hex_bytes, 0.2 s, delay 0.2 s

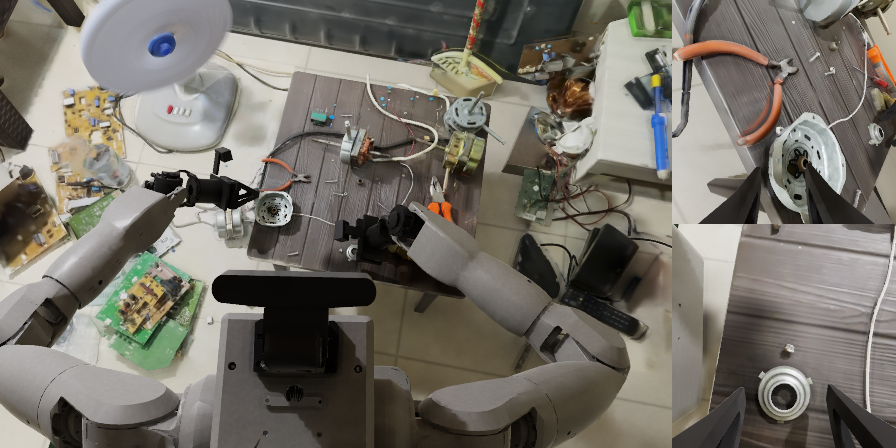R 69 1350 441, -48 88 1, 3 0 100, 55. L -184 1333 574, 82 55 19, 55 -64 -54, 30. Camera 1384, 1 94 35, 100 -2 0

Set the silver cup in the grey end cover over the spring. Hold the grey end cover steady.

7F080181D8008008006117F27E9839800800800AB0
